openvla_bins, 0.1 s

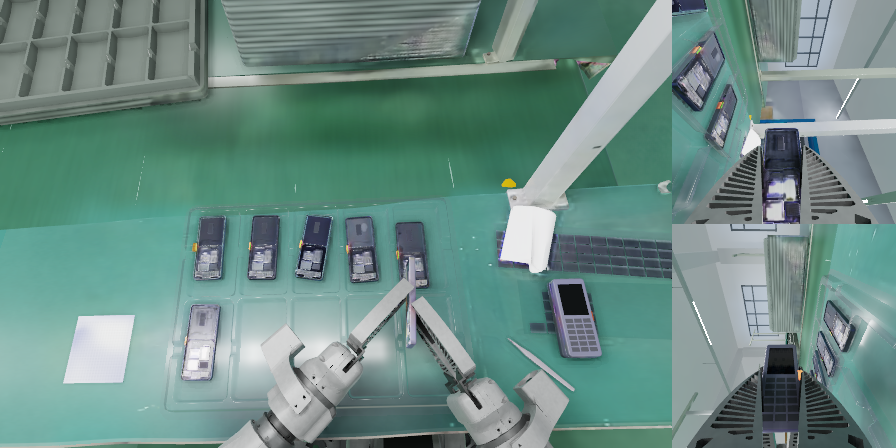R 123 131 606, -52 -77 36, 4 40 92, 50. L 96 106 619, 70 -67 25, -5 -39 -92, 50. Camera 732, -5 -39 -92

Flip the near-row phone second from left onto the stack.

128 128 128 128 128 128 90 128 128 128 128 128 128 138
